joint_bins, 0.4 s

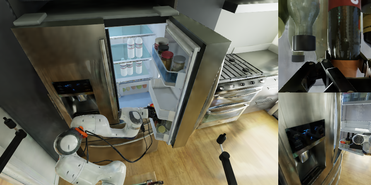R joints -112 -52 73 -147 -40 180 95, 440 -382 222, 19 -90 -40, 98 20 0, 47. Camera -228 -106 1097, 72 -12 -68, -16 -99 0

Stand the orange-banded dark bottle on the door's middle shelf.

137 106 133 128 128 111 138 22
